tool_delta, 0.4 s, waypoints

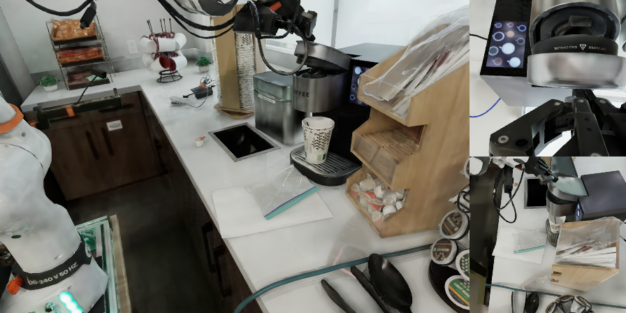R 178 104 749, 62 69 39, -53 -1 85, 0. Camera 486, -4 49 87, 100 9 0

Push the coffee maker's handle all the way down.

R543494499501497500500
